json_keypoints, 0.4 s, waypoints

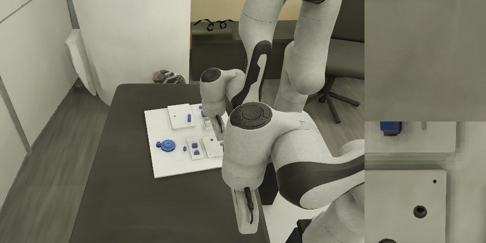R 294 -213 76, -15 -4 -99, 15 -99 1, 11. L 318 245 304, -6 3 -100, -1 -100 -3, 77. Camera 469 584 919, -3 -71 -71, -100 4 0
{"right": {"points": [312.3, -208.1, 195.1, 292.1, -197.0, 76.2, 296.7, -228.1, 76.7]}, "left": {"points": [325.2, 242.2, 423.6, 317.6, 196.6, 302.6, 319.0, 294.1, 305.1]}}

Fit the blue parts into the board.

{"right": {"points": [314.7, -205.0, 190.8, 295.1, -198.0, 72.2, 297.9, -217.8, 72.3]}}
